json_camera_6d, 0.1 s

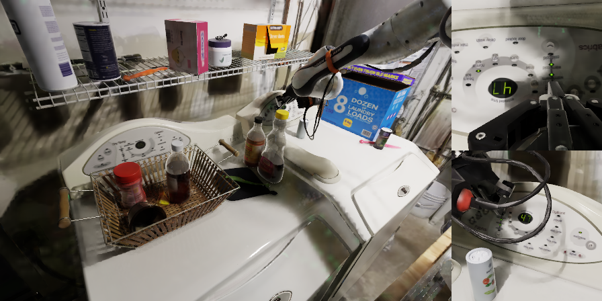R 248 -207 1039, -36 39 85, -85 24 -47, 0. Camera 501, 5 -84 -55
{"arm": {"position": [0.248, -0.207, 1.039], "rotation": [0.392, 0.886, -0.246, -0.847, 0.244, -0.473], "gripper": 0.000}}

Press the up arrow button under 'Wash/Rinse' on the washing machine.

{"arm": {"position": [0.242, -0.208, 1.045], "rotation": [0.397, 0.886, -0.239, -0.845, 0.252, -0.471], "gripper": 0.000}}
